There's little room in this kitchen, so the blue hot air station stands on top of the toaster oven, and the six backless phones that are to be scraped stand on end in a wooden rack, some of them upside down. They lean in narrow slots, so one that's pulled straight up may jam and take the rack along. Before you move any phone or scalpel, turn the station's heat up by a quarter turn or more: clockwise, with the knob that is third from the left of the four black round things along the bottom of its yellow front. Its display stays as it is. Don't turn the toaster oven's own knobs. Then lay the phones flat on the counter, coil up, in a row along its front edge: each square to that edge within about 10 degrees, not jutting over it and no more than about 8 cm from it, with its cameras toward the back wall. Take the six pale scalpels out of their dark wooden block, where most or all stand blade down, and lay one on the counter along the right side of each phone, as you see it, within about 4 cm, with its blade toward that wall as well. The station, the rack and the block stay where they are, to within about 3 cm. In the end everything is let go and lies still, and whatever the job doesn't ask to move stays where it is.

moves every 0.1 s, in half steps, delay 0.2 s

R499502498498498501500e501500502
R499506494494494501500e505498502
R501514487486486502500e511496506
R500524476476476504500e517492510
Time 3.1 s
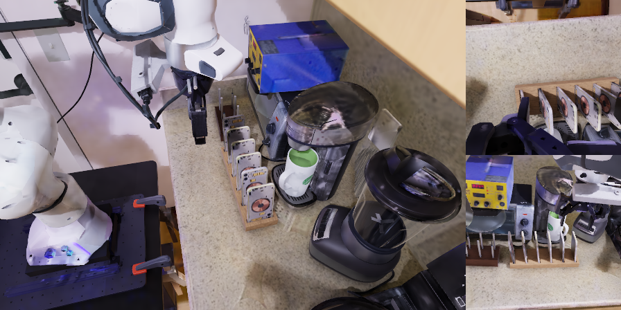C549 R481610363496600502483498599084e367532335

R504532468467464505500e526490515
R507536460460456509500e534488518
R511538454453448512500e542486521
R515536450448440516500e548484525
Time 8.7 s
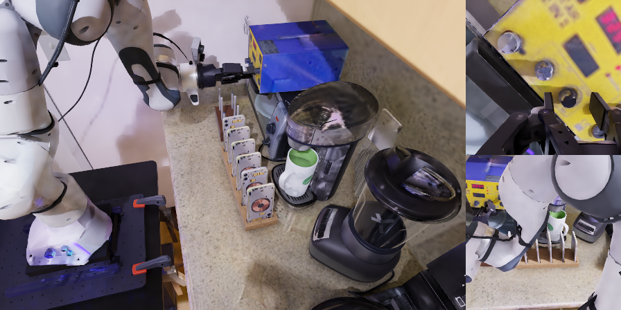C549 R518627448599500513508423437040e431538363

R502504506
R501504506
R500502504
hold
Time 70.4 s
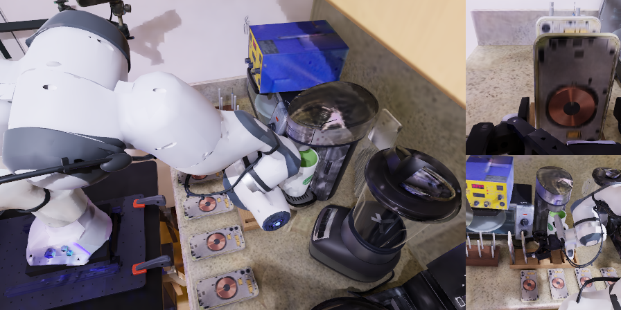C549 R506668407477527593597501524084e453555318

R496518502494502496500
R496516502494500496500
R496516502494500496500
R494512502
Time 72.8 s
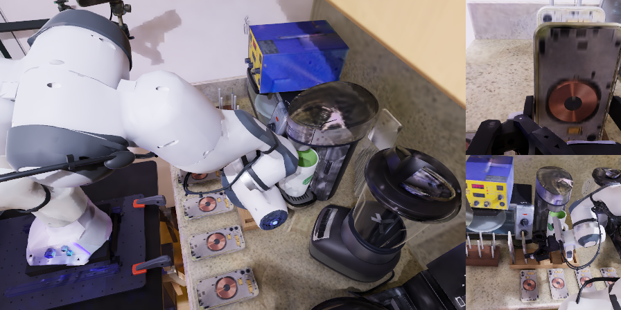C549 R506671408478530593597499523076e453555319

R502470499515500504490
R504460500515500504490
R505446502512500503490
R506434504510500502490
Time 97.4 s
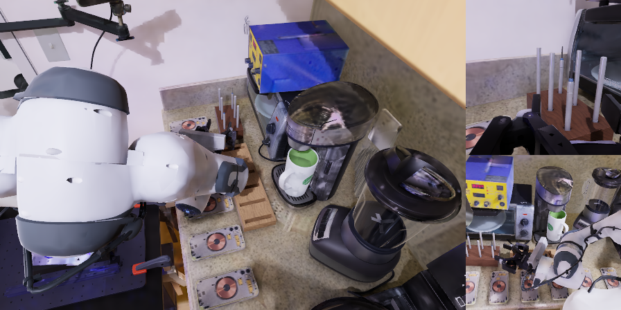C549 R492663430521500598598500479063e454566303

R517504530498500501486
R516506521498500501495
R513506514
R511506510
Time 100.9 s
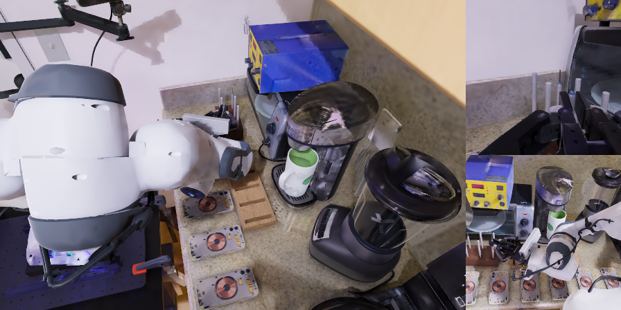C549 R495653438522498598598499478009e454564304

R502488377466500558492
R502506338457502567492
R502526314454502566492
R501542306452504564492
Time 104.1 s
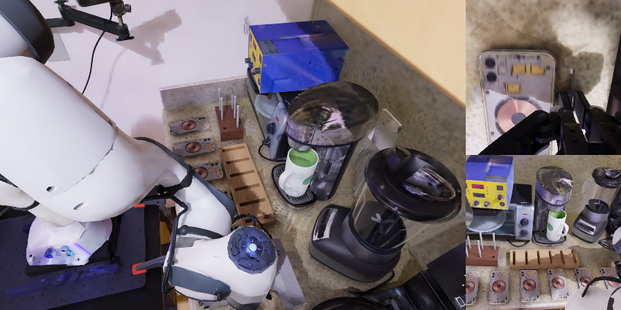C549 R506688291498600501526502403009e429539312

R516498497
R513500499
R508500499
R504502498
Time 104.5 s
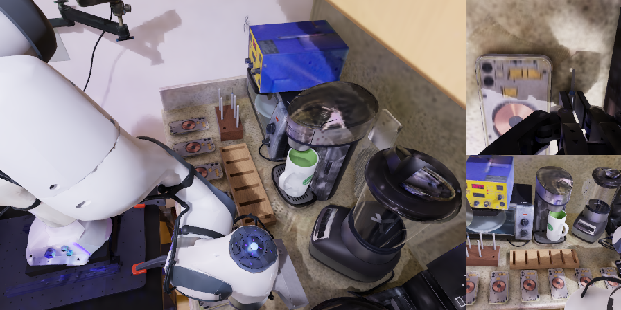C549 R507688291499600500525501403009e429539312

hold
hold
hold
hold
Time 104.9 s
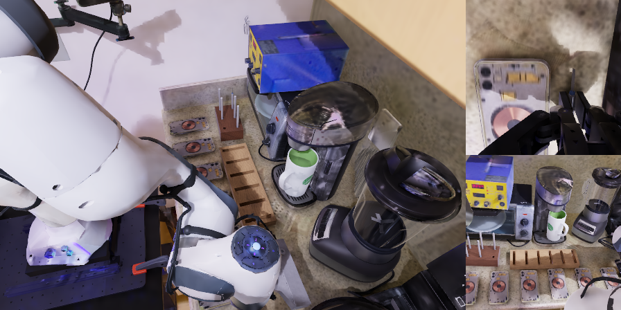C549 R508688290499600500525500403009e430540312

hold
hold
R498498501500500500514
R498498501500500500509
R498498501500500500508
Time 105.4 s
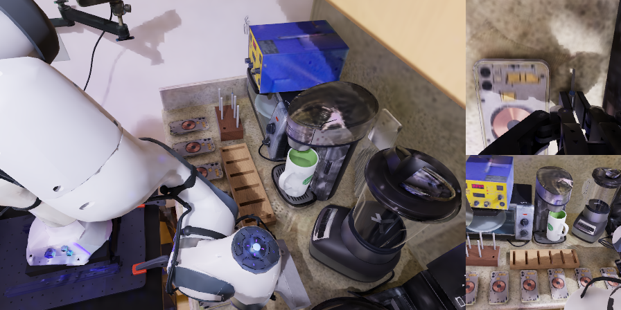C549 R508688290499600500525501403009e430540312

R498496501
R498490501e502492519
R498486501e500490524
R500474500
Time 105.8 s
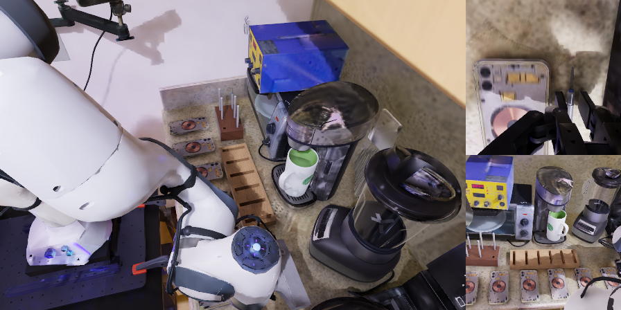C549 R508688290499600501524501403017e430540312

R499462498
R489438520496482500500
R479416542493468499500
R462410595496460500500
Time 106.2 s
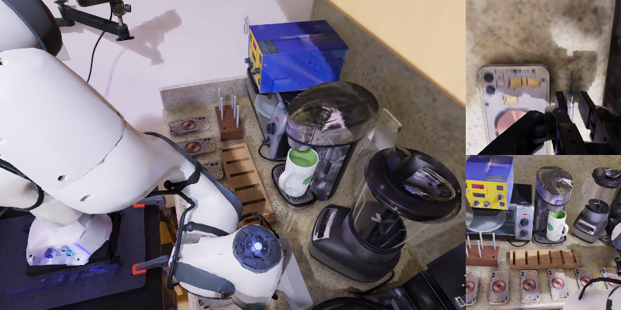C549 R509687291500600501523501403017e430539314

R446410637497456499500
R433418664502456499500
R425428670504458498500
R426438667506460498500
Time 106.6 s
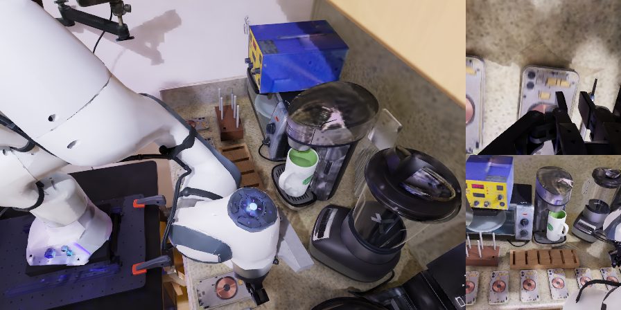C549 R511675305504600503539501408017e423533325

R429446664507462497500
R435452663511462495500
R440458663515462494500
R447464665520464491500
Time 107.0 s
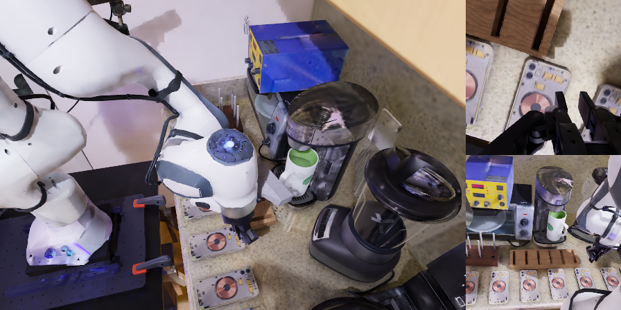C549 R505667334506599510555505417017e411528342

R452468667524464490500
R459476668529462485500
R464480668532462484500
R471486669541462480500
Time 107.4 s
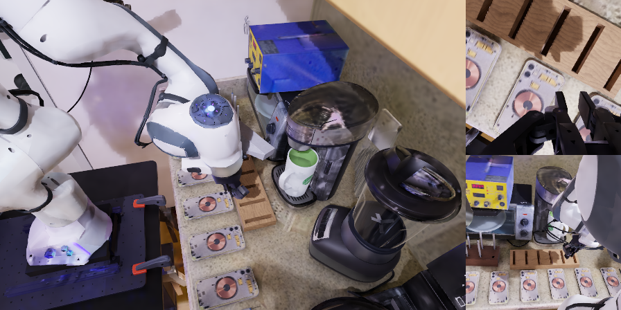C549 R500662362509597524568511428017e401527351

R479492668546462476500
R490500654553462471500
R500510646556464469500
R513516627560468468500
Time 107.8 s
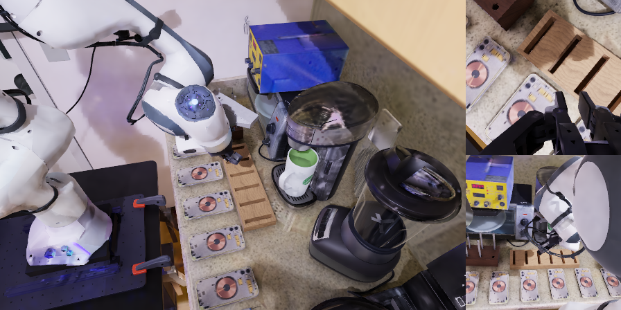C549 R496659387513589543580517442017e398527352

R524518616564470466500
R531520598566474465500
R536520584567478463500
R539522570568482462500
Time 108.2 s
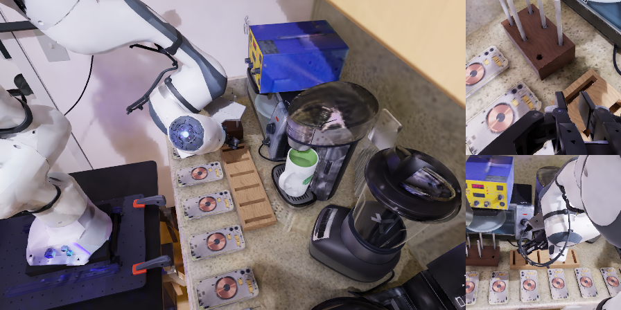C549 R495659410517566573591517463017e409528349

R540520561568486462500
R538520549568492462500
R535520541567496463500
R533518540556498469500e650606453
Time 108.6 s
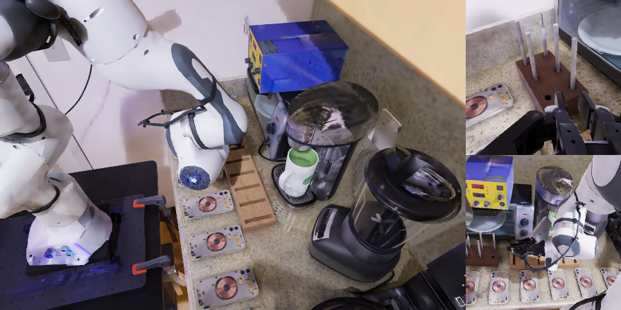C549 R497660420518539590596511476017e427532345

R531516541548500475500e625602466
R523510534531500482500
R513504525519500488500
R506498515509498492500
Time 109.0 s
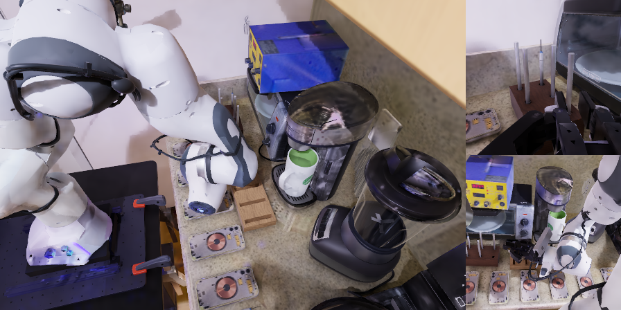C549 R501663426520507598598502479017e449546337

R501490508507498495500
R500488504505498496500
R497488503
R494492502
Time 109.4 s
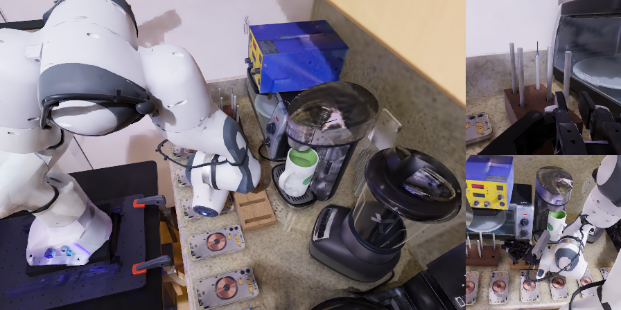C549 R503664428521502598598501479017e455551336

R496496500
R496498500
hold
hold
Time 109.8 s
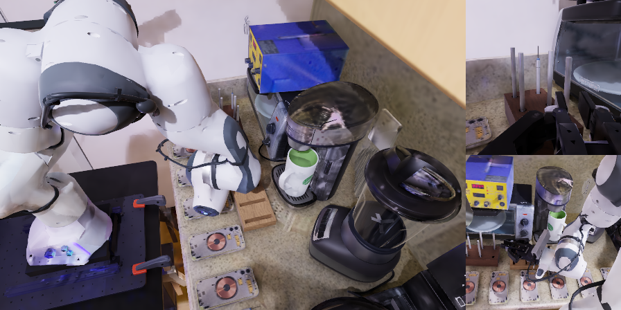C549 R503663429521500598598500479017e455551336

hold
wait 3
R506500519500500500514
R515500539500500500514
R521500554500500500511
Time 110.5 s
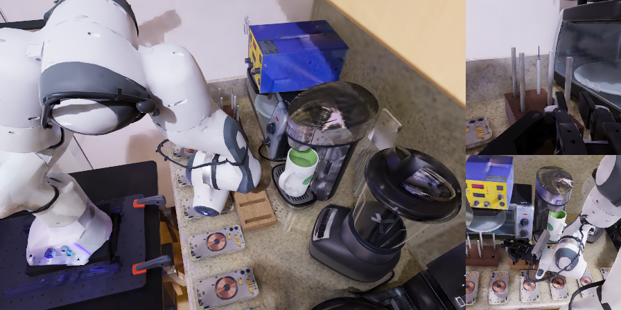C549 R503663429520500598598499480019e455551337

R529502562
R526508556
R525512548
R523514534497504503500
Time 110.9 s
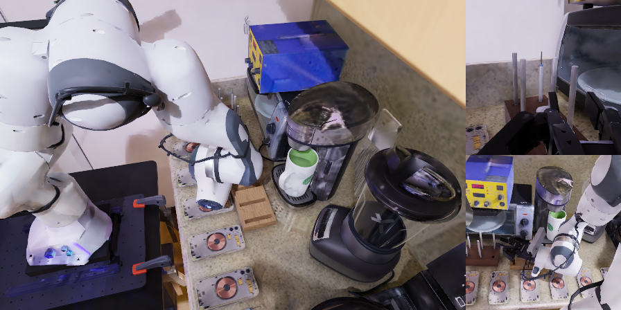C549 R504662434518499598598498482032e455552339

R522514525497506503500
R520512515497506503500
R516512513497506503500
R516510511495504504500
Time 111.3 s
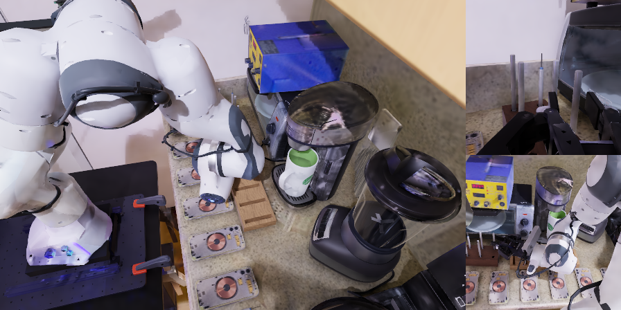C549 R505662439518498598598498482032e456553341

R516510511495504504500
R516510511497504503500
R513508510497504503500
R512508508497504503500
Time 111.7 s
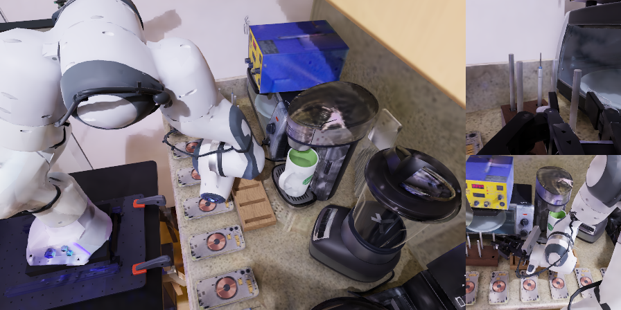C549 R505662439518499598598498482032e457553341

R509506505
R507502501
hold
hold
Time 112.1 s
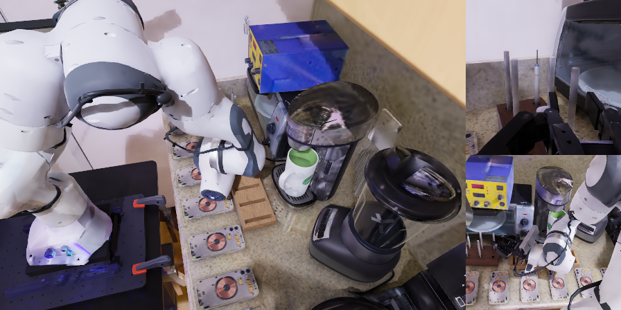C549 R506663440520501598598499480032e457554341

hold
hold
hold
hold
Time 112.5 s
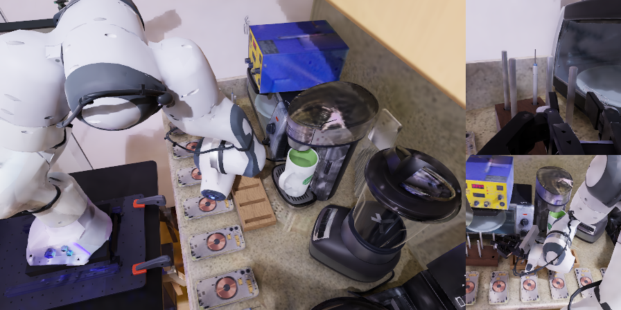C549 R507663440520501598598499480032e457554341

hold
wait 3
R497500499500500500469
R497500499500500500469
R497500499500500500472
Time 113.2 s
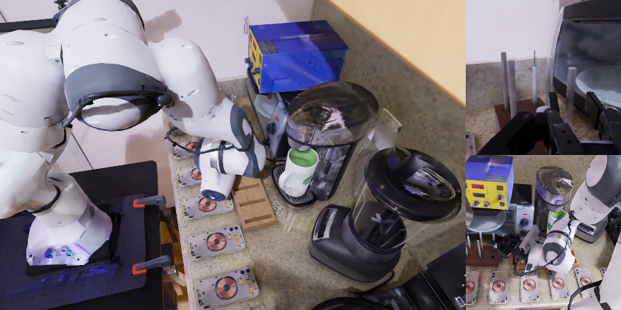C549 R507663440520501598598499480030e457554341

R497498499500500500481
R497498499500500500490
R497498499500500500492
R497490497500500500492
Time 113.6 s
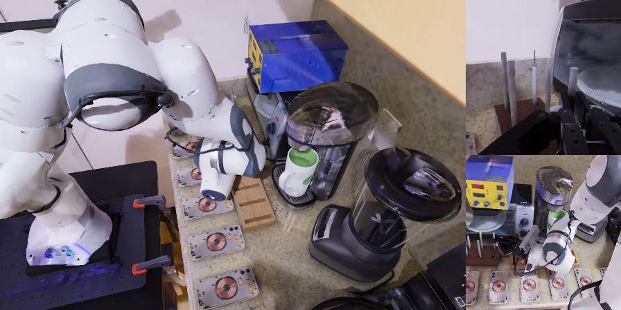C549 R507663440520501598598499480009e457554341

R495484498500500500492
R494472496
R496462495
R495448493
R495438493
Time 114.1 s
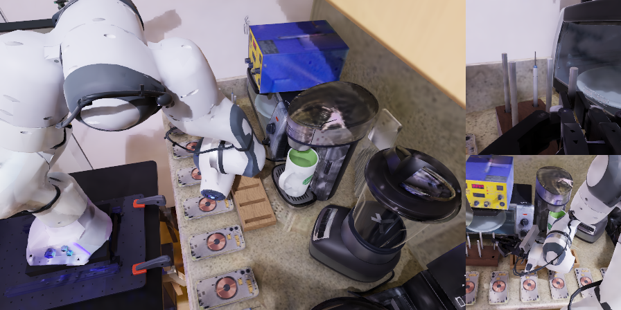C549 R507662440520500598598500480008e457553341

R493430494
R492426492
R488430483483500490492
R489436474467498479492
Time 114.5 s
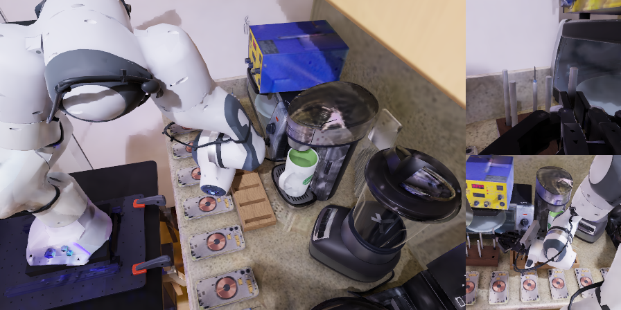C549 R507656440520500598598500480008e452549341

R484448453448494466492
R479454437436490458492
R470464415428480450492
R465474400427474447492
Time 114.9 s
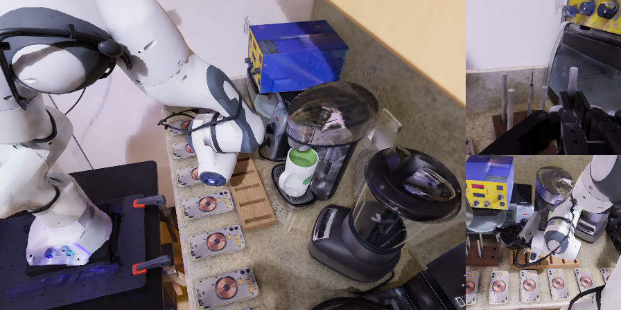C549 R507650437520513597598487482008e440540343

R461484380429468448492
R462494366431464447492
R462504346435458450492
R463512333435454450492
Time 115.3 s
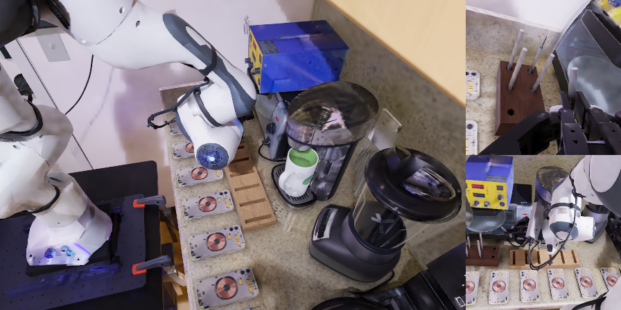C549 R504648423514543589592461504008e420530346

R463518324438450453492
R464524320442446455492
R464526320445442458492
R464530322447440462492
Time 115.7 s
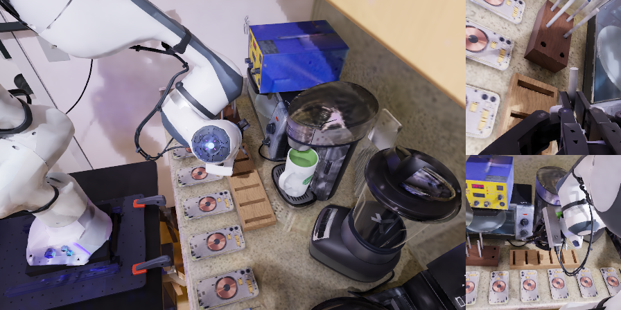C549 R500651399509569572577449539008e407527347

R465534323448438466492
R466536325450436469492
R468540324451432471492
R470542325452430475492
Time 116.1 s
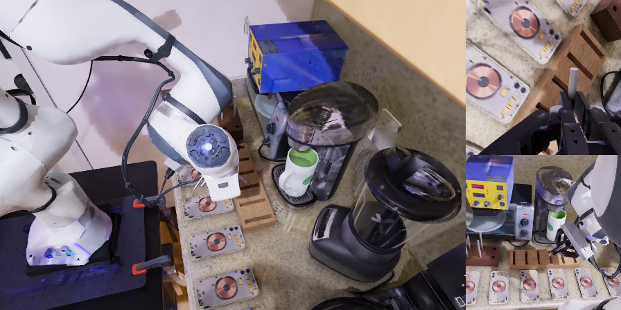C549 R496656375505584555556452568008e401527347

R471548327451426478492
R473552331450422480492
R476566343448418485492
R480576352448416490492
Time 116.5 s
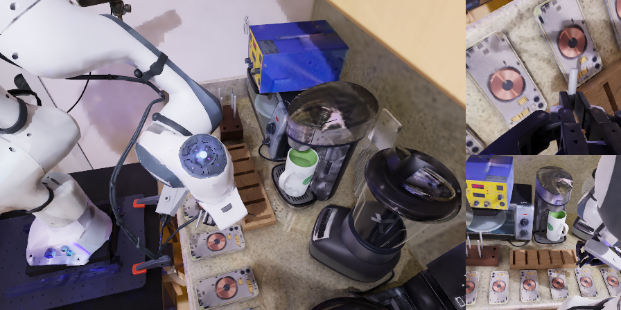C549 R491664344501596529521472594009e402526346

R486592386461434495492
R492604416475450498492
R501592456491468499492
R507578482498482501492
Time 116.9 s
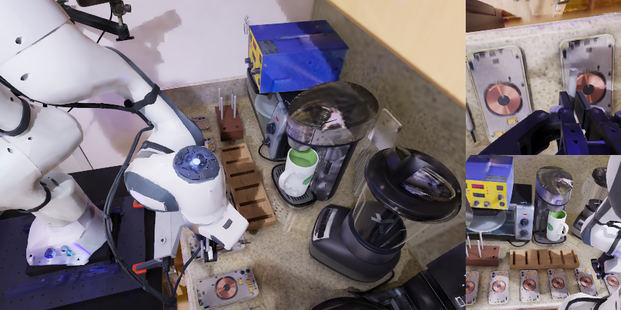C549 R486675322500600502486498599009e408527341

R511556495500490500492
R515538495500494500492
R515520495
R517510493
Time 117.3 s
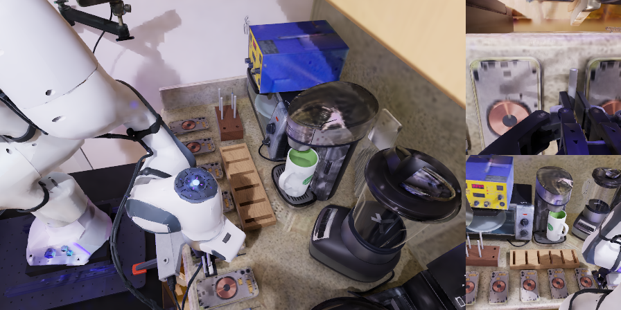C549 R485686319500600500477500597009e418530333

R514504492
R514502492
R511502491
R511502491
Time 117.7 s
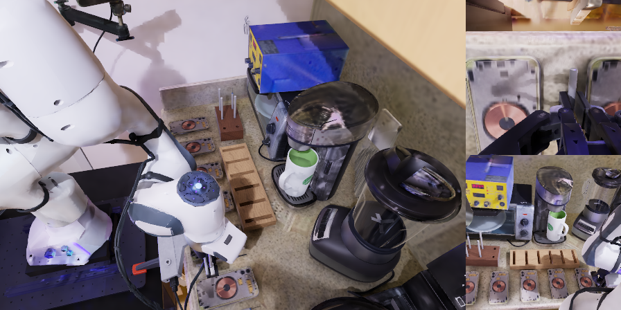C549 R485688319500600500477500597009e420531332

R510504493
R507504497
R505502502
R502502504
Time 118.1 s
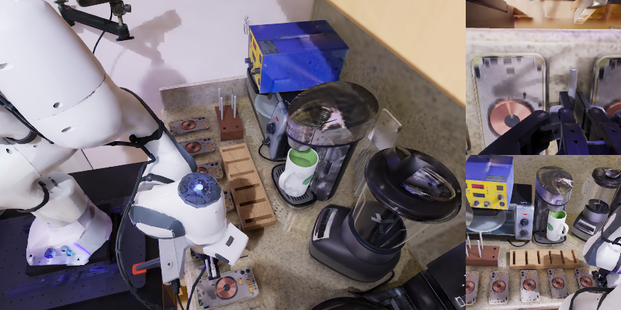C549 R486688318500600500476500597009e421531331

hold
hold
hold
hold
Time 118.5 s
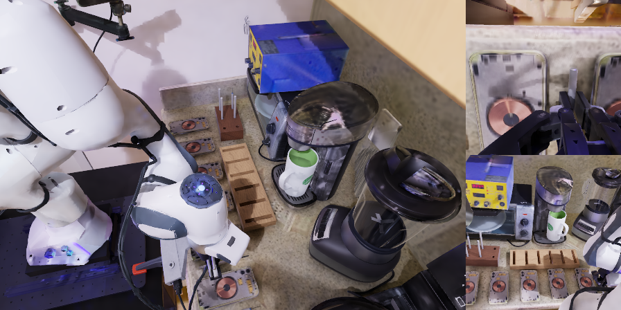C549 R487688318500600500475500597009e422531331

hold
R498498501500500500514
R498496501500500500509
R498496501500500500508
R498494501
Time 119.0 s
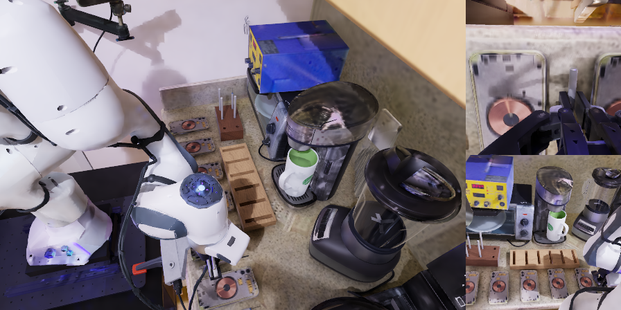C549 R487688318500600500475500597013e422531331

R498490501
R498484501
R498472501
R498464501
R494448511512514502500
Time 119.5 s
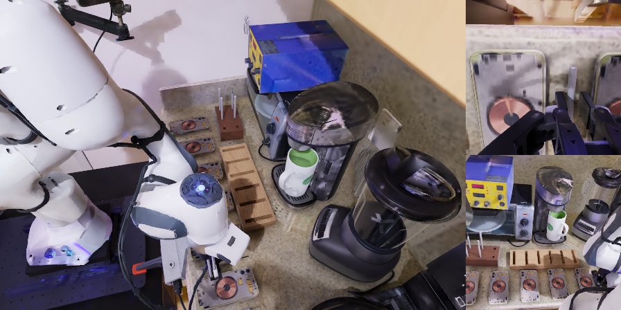C549 R487688318500600500476500597017e421531331

R491438524523530503500
R488430562537546506500
R486428600547556508500
R485432642552562510500
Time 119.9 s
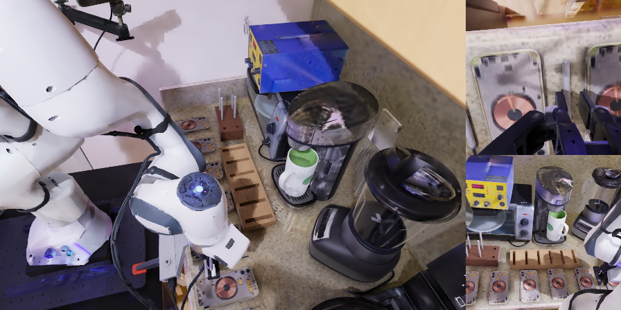C549 R487683319501600506488494599017e417529335

R483438668553562512500
R482446684553560516500
R477452689552560519500
R475458689549558522500
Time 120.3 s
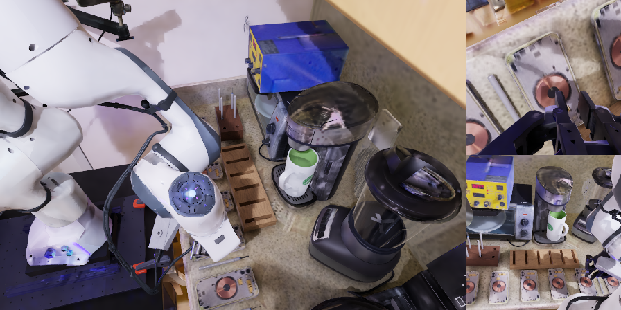C549 R487674338502595532522469593017e409527341

R475462689550556524500
R479466688549554527500
R480468687551554528500
R484472685554552533500
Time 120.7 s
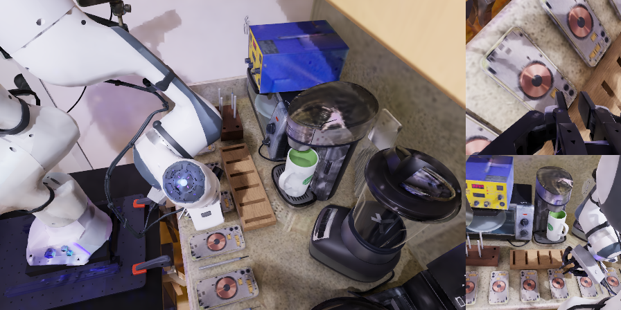C549 R485669367505584554552452571017e405527346

R489474686557550536500
R495482681561548541500
R503486678567548543500
R511492667570544546500
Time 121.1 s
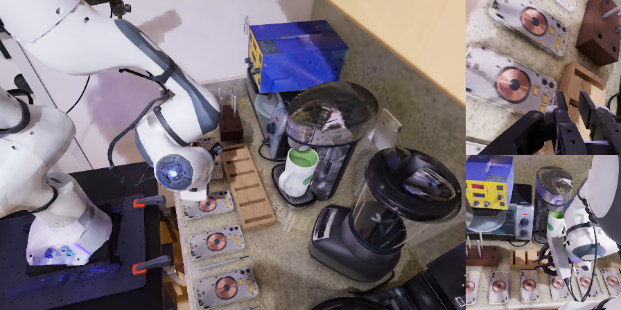C549 R483665394510568572575447539017e406527348

R521494659571540548500
R530498640574534551500
R536500628577530552500
R540502607577526552500
